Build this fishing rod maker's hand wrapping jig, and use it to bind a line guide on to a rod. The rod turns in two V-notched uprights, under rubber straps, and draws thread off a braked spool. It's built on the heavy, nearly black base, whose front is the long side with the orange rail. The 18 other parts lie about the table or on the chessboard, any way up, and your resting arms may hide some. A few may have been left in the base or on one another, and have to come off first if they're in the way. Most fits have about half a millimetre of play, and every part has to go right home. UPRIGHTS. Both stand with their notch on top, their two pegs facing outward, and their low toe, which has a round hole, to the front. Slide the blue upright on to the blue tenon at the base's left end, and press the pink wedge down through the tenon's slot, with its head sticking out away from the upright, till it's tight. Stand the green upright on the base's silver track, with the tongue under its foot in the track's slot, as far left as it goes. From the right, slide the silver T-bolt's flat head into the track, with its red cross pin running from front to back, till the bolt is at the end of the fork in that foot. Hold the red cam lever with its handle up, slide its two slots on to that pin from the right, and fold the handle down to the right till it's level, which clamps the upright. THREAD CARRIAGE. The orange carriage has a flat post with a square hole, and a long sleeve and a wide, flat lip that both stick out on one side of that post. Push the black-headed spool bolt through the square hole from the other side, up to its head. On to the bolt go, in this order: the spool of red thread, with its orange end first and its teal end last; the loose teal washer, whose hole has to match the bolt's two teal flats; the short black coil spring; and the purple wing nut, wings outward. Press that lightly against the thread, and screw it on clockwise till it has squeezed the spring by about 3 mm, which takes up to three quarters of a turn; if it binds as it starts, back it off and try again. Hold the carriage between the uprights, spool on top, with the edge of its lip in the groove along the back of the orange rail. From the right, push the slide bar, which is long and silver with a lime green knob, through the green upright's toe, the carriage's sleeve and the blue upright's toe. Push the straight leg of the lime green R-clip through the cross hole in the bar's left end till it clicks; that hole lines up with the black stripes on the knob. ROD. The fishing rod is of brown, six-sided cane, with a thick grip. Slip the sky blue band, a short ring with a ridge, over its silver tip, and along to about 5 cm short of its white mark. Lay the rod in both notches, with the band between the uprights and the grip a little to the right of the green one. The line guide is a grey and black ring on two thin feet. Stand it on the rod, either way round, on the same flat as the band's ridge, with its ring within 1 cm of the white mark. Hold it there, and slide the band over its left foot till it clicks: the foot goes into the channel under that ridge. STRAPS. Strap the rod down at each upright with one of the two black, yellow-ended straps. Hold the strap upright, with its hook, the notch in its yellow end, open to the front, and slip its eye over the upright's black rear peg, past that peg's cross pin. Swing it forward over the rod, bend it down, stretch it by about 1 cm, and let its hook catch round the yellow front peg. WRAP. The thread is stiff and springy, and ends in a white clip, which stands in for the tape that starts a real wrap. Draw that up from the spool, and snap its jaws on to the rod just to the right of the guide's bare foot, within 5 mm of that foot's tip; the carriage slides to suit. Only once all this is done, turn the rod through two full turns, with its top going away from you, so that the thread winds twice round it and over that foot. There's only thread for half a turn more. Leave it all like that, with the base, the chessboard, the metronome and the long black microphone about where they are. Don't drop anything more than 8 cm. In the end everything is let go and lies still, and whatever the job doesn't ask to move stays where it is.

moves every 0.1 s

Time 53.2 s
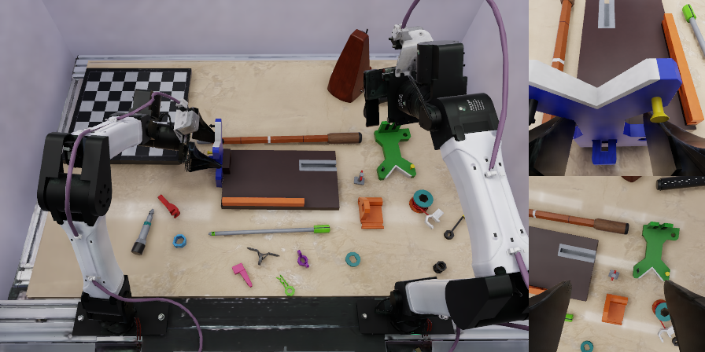C561 R561668379487564576598499518088 L474716382598522497497499400063

L496504502
R491507492500499500460 L493500502
R482514484499498500460 L489496502
R474521475499498500465 L484492501
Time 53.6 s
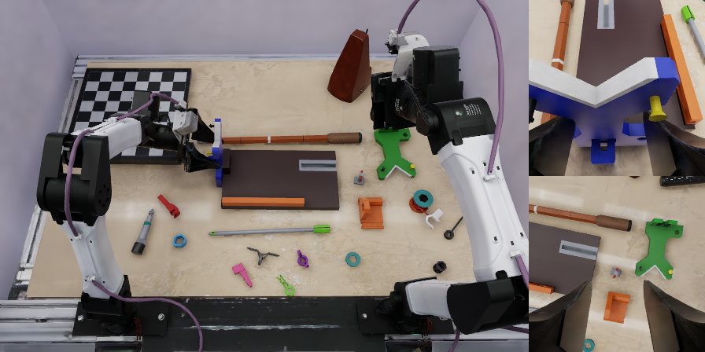C561 R559670377485565575598499520048 L473716382598520497497499400063

R470523472500498500492 L481488503
R473522474501500500495 L481486505
R475522476501501501500 L482489503
R476523477501502501500 L484493500
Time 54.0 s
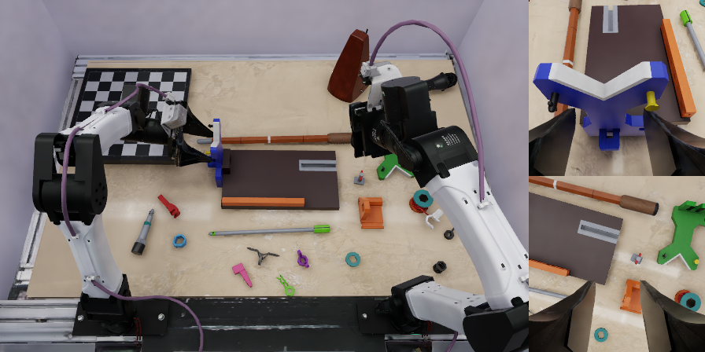C561 R548677366481566573597499526042 L469710383598520498498502400063

R475524477500502501500 L484497499497500502500
R484517486501503500500 L487502499497500502500
R484516486501503500500 L485503499495495503500
R483517484501504500500 L483503497493490505500
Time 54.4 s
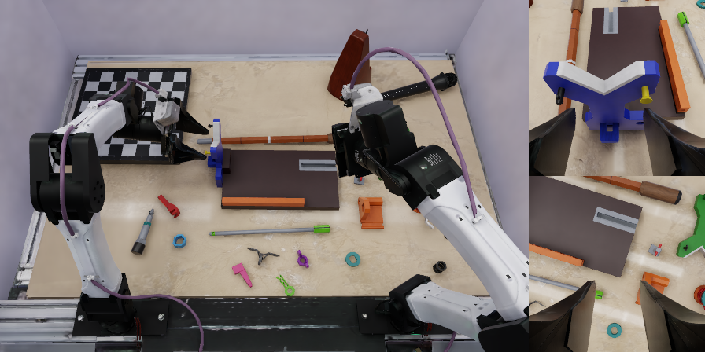C561 R541683360479566572596500528042 L466708383598520499499500400063

R478522478500503500500 L480501497492486507500
R483517483 L482496501495488507500
R485517484501504500500 L481494506497487508500
R484519483501504500500 L478500506495485510500
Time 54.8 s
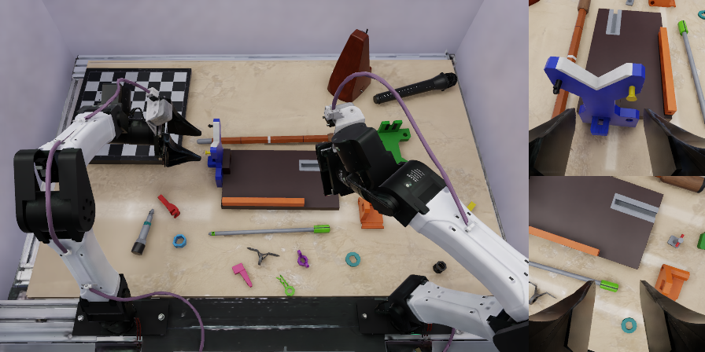C561 R534688353477567571595500531042 L463703380598521507508496400063

R479523476501503500500 L474506500492482511500
R485518482501503500500 L478505503494485510500
R486517484501505500500 L477502504495484510500
R485518484501505500500 L476503504494483510500
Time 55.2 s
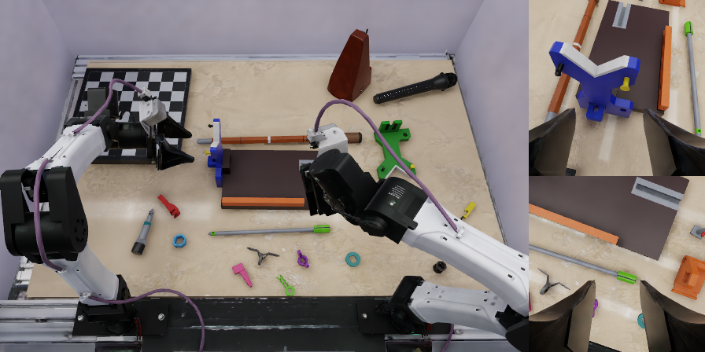C561 R527693345475567569594501533042 L459701378595525517520492402063

R479523478501504499500 L472506500492480511500
R485521483500503498500 L476506503494484510500
R486522484501504498500 L476504503494483510500
R485522483501505499500 L474506501493482510500
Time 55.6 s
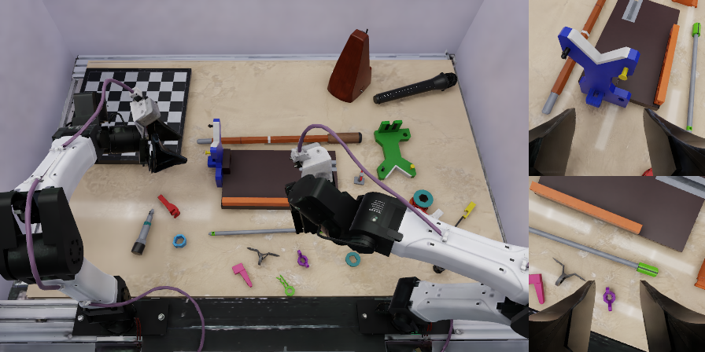C561 R520698338473568568594502535042 L454699376591530527532489406063

R480525477501504498500 L470507497491480511500
R485522483501503498500 L474506500493483510500
R486522484502504498500 L474504500493483510500
R485521483502505499500 L473508497490482510500
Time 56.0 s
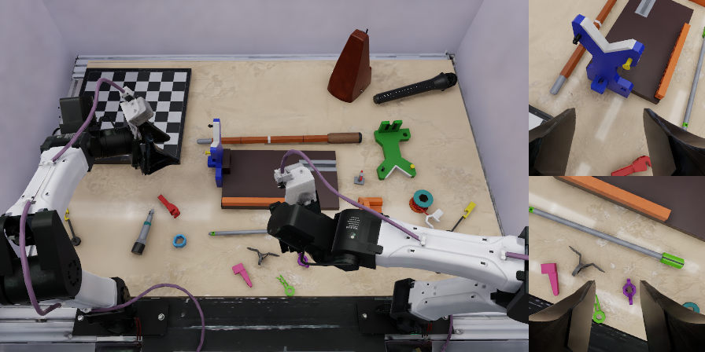C561 R513703330472569567593502537042 L450696374586535537543488411063

R480524478502504498500 L469509493489479510500
R486521483502503498500 L473509496491482509500
R486519486503504498500 L473509495490482509500
R484517485503503500500 L472509495489481509500
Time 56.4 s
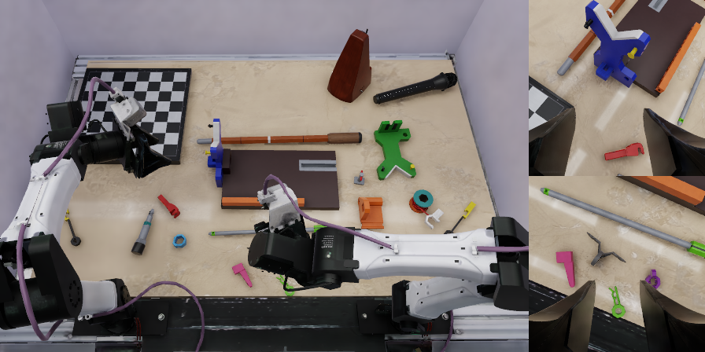C561 R507709324471570565592502539042 L446693371580540545553488416063

R479522480503502499500 L468509493488479510500
R483517484503502499500 L473509494490482509500
R482516486503502500500 L472508493490482509500
R479515487504502501500 L470509493489481509500
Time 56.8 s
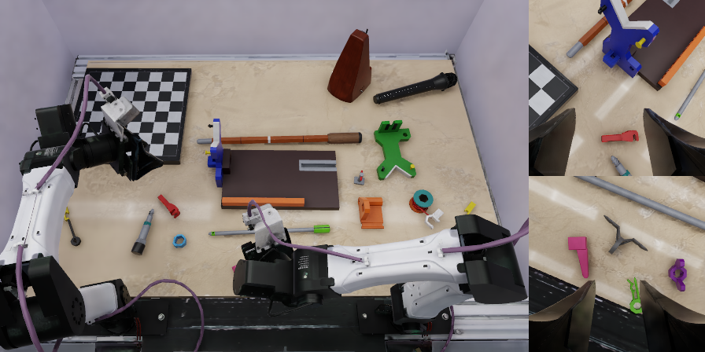C561 R500717316472572564592500540042 L441691369571546553565486426063

R473518483504501501500 L466508492488478510500
R471522483503499501500 L462503489488475511500
R473523489503499502500 L458499487488472512500
R482513497503501503500 L455496486487470513500
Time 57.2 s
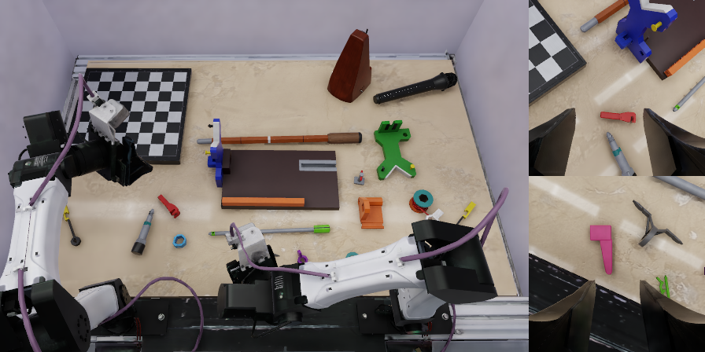C561 R493725310470572563590500543042 L434690364558554561578484440063

R488504500503501503500 L452493486487468514500
R495498502503502502500 L451490487487468514500
R498498502503501500500 L450489486487468514500
R500498502504501499500 L459494490489474512500
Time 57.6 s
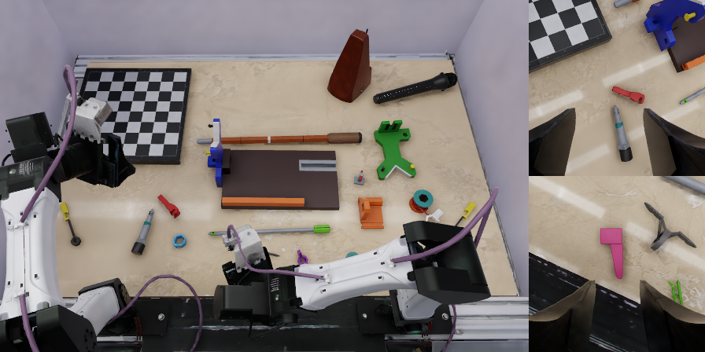C561 R491726310469572562590502543042 L426686360538564567591487461063

R500498502504501499500 L461495490490476511500
R500498502504501499500 L463496490490477511500
R501499503503501499500 L463492491491478511500
R502499503 L467491494494482510500
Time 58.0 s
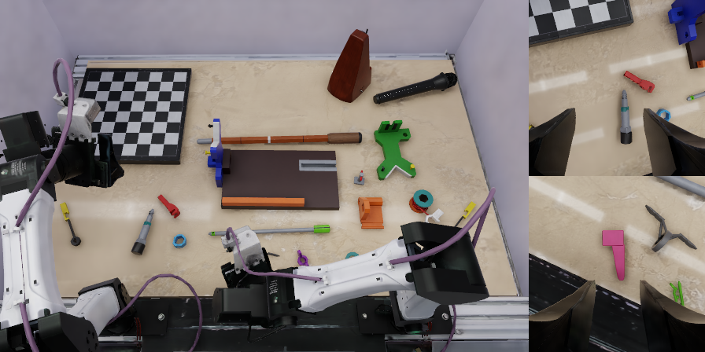C561 R490726310469570564591502542042 L420685357524571566597489477063

R502500502 L469492495495483510500
R502500501 L471494495495484509500
R502501500 L472493496495485509500
R502501500 L473491497496486509500
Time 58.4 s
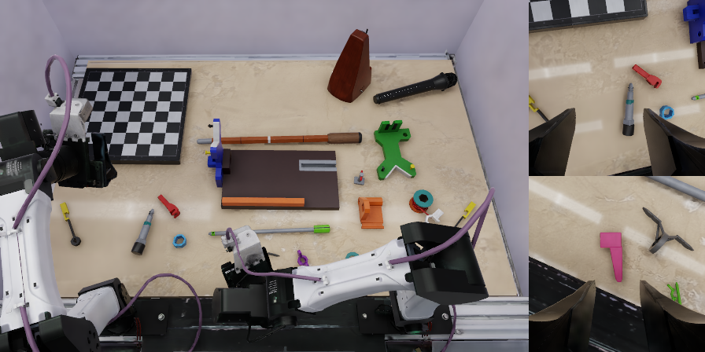C561 R491725311470569565591500542042 L417685355517574565598490486063

L473491497496486509500
L473492497496487509500
L473493497496487509500
L475494499497489509500
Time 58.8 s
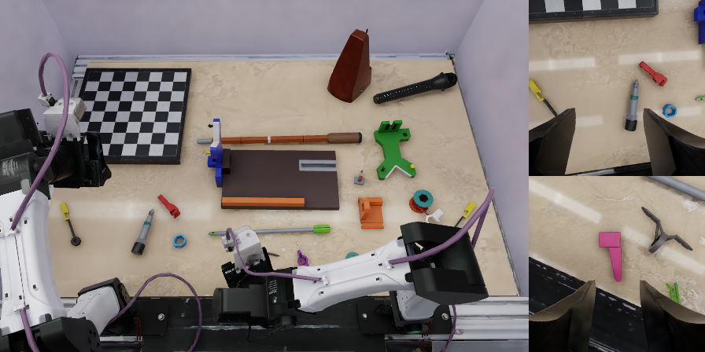C561 R491725311470569565591500542042 L415683354511576565599492492063

L478495500498491508500
L480495501498492507500
L481495502499493507500
L482495502499493507500
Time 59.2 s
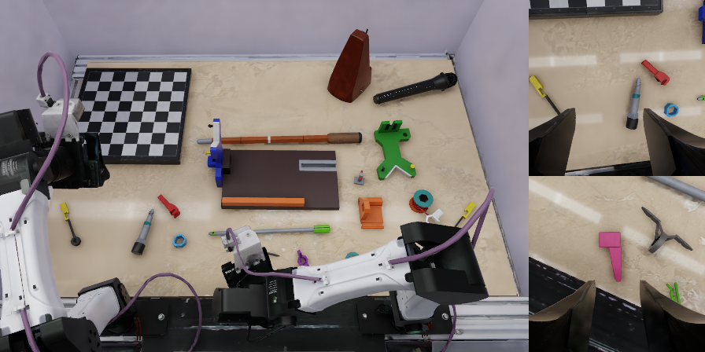C561 R491725311470569565591500542042 L414684354510576564600493494063

L482494503499493507500
L484495503499494506500
L487498502499495505500
L491502500498497503500
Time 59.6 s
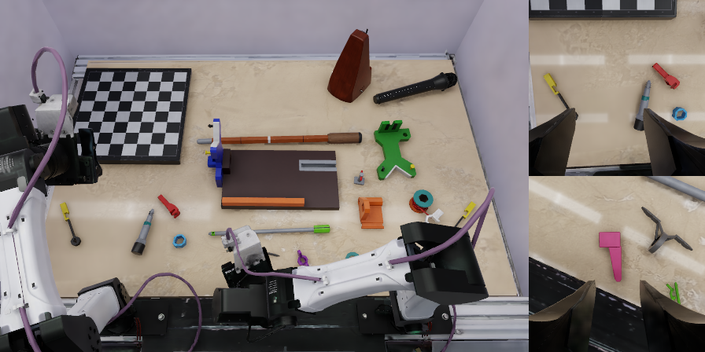C561 R491725311470569565591500542042 L410682354502576564600498498063

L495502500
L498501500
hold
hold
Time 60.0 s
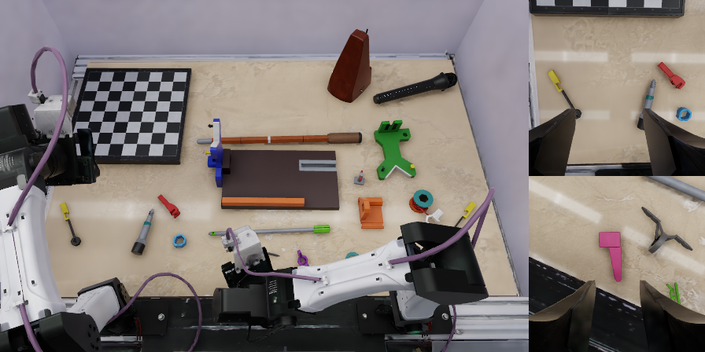C561 R491725311470569565591500542042 L409682354501577563600499500063

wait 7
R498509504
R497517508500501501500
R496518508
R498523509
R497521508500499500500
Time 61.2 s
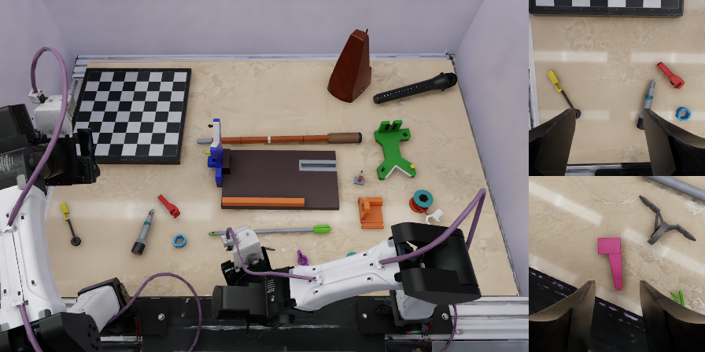C561 R490729312470569566591501541042 L409682354501577563600499500063

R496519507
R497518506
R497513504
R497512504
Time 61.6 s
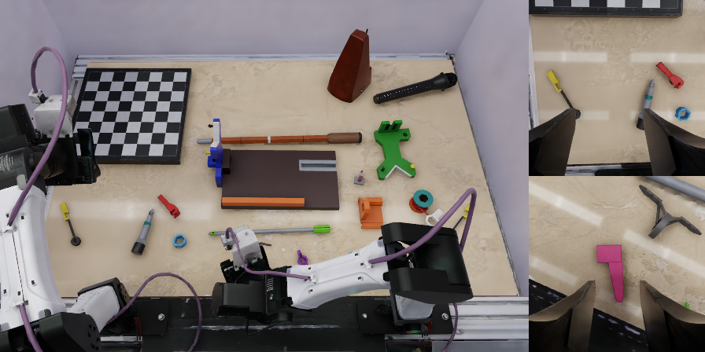C561 R489733314469568566591501541042 L409682354501577564600499500063

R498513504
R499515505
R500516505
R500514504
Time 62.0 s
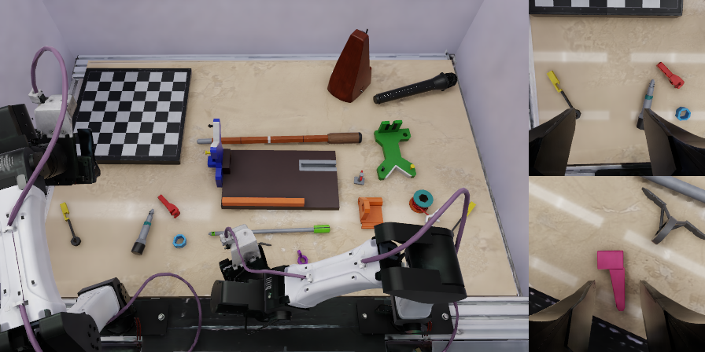C561 R488735315469568566591502541042 L409682354501577564600499499063

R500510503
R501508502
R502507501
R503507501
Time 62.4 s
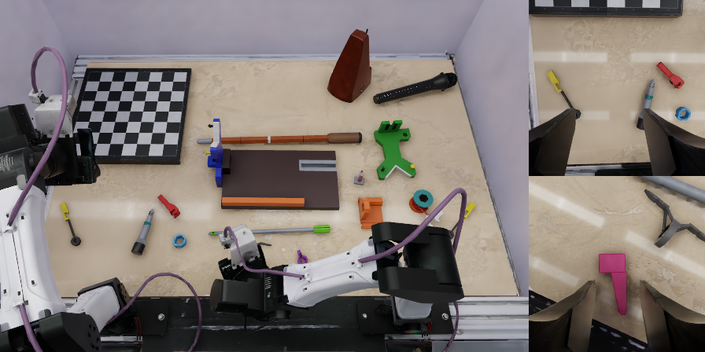C561 R487736316468568566591502542042 L409682354501577564600499499063

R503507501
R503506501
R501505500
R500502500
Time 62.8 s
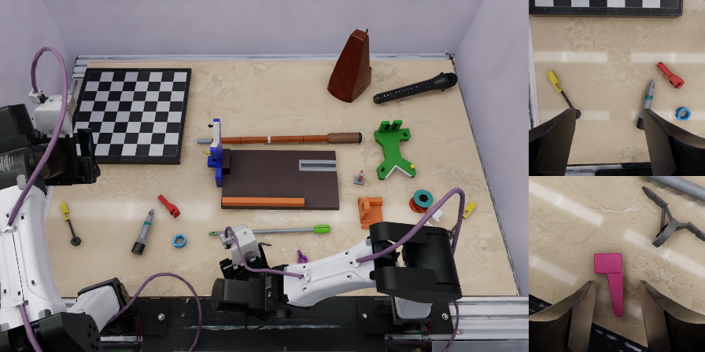C561 R488737316469569565591501542042 L409682354501577564600499499063

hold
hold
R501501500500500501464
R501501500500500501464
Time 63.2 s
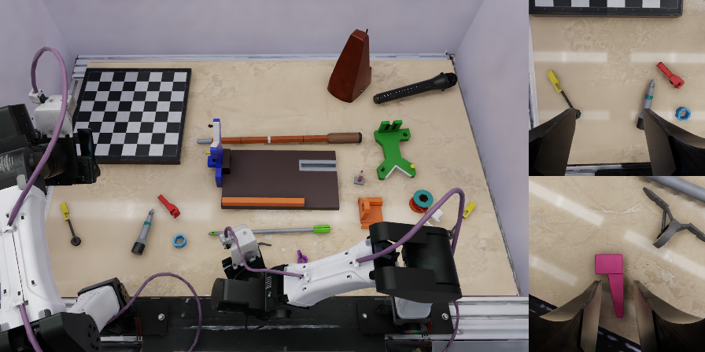C561 R488737316468568566591501542022 L409682354501577564600499499063

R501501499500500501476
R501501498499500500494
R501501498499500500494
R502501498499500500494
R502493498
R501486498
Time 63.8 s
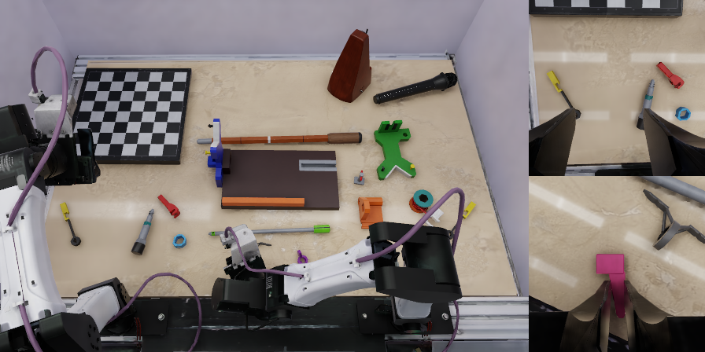C561 R488737316468568566591502542013 L409682354501577564600499499063

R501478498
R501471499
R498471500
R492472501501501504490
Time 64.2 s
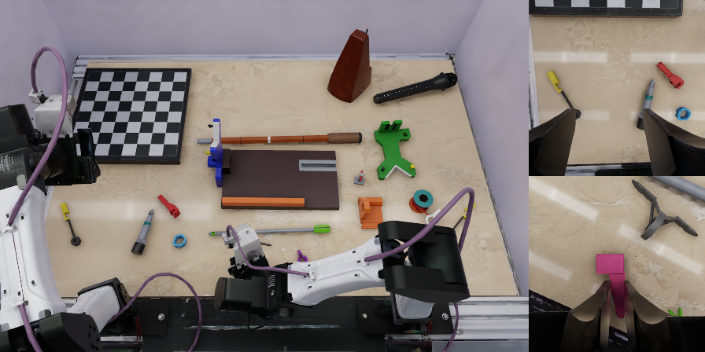C561 R491736315471571564590498543013 L409682354501577564600499499063

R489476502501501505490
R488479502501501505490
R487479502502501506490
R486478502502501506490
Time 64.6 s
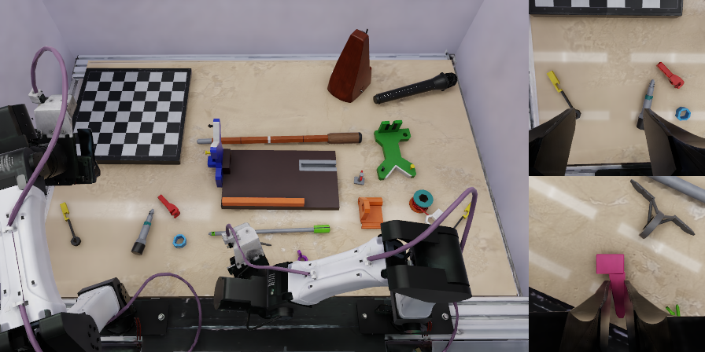C561 R491734315471571564590498543013 L409682354501577564600499499063

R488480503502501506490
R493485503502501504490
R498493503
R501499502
